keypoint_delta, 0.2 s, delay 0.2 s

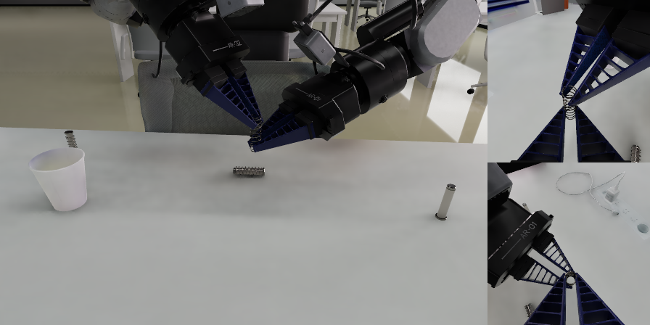R 14 173 426, 63 67 -39, -53 0 -85, 15. L 17 208 426, -87 33 -37, -39 0 92, 15. Camera 334, 0 49 87, 100 0 0

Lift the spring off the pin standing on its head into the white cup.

R500500500493499488509499513 L500499500490501523510501477
